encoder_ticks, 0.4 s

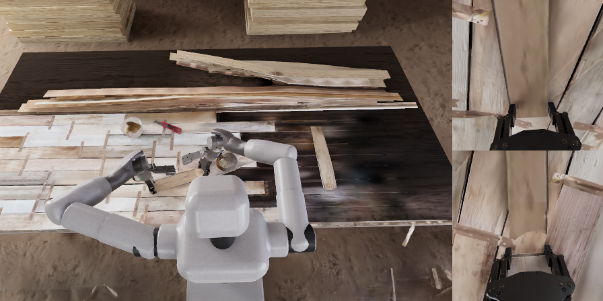R joints 86 2 -116 -61 48 22 49, 418 108 15, -12 35 -93, 94 33 0, 55. L joints -105 71 131 -107 -29 45 -48, 338 348 15, 1 -1 -100, -95 -30 0, 53. Camera -151 -12 1224, 50 -1 -87, -2 -100 0
3031,2071,727,1352,2593,2303,2607,55,857,2856,3543,827,1713,2559,1498,53

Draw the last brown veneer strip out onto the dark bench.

3027,2075,726,1355,2591,2308,2607,55,878,2914,3515,833,1789,2540,1446,35
